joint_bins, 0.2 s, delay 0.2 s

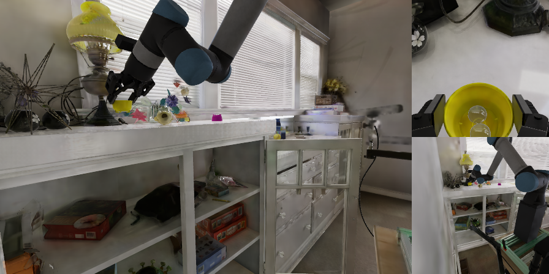R joints -172 -45 99 -195 -94 4, 765 221 475, 78 3 -63, 4 -100 0, 56. Camera 193 554 421, 61 -79 -11, -79 -61 -2

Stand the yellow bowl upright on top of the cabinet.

127 133 122 128 129 127 46
